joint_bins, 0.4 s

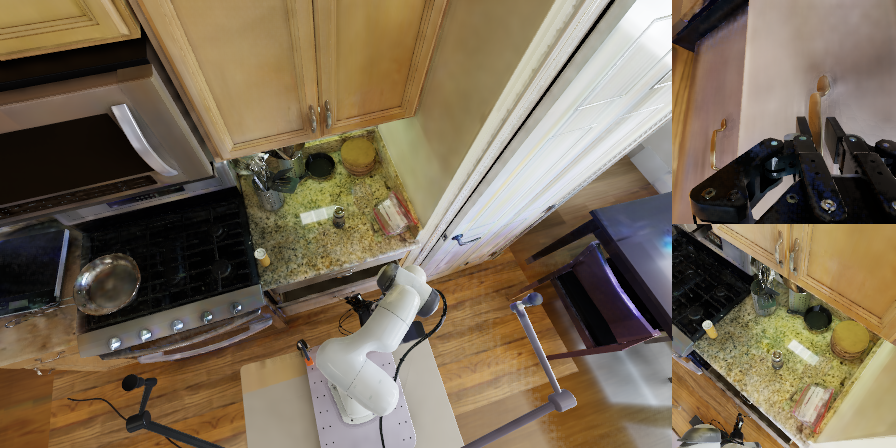R joints -50 88 4 -103 90 126 -75, 348 -98 -278, 59 61 -53, 65 3 76, 20. Camera 4 59 1400, 42 -11 -90, -25 -97 0

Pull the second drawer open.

144 82 115 103 118 141 178 142
